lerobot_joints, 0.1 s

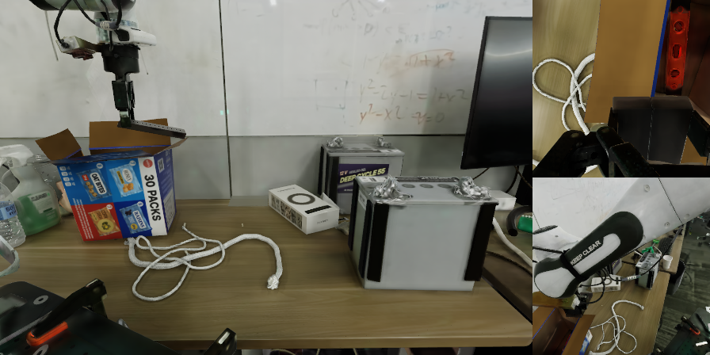R joints 30 14 6 -111 1 125 81, 487 359 328, -4 4 -100, 72 69 0, 64. Camera 11 -261 424, 84 43 -33, 45 -89 -2
{"j1.pos": 29.6, "j2.pos": 14.2, "j3.pos": 6.2, "j4.pos": -111.3, "j5.pos": 1.0, "j6.pos": 125.3, "j7.pos": 80.7, "grip.pos": 72}

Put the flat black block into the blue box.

{"j1.pos": 31.1, "j2.pos": 21.2, "j3.pos": 7.5, "j4.pos": -101.1, "j5.pos": 2.1, "j6.pos": 121.7, "j7.pos": 82.8, "grip.pos": 26}
